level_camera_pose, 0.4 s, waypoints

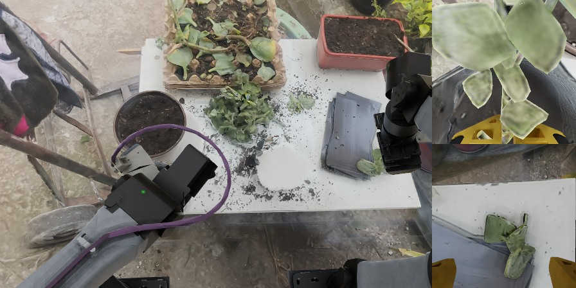R 393 620 230, 42 91 0, 3 -1 -100, 70. L -102 621 139, -21 90 38, 77 -9 63, 4. Camera 719, 2 94 35, 100 -2 0
R598655308542591500503499400070 L474655285479590538577491563004

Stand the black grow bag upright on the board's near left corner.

R598655308542591500503499400071 L474655284479590538577491563019
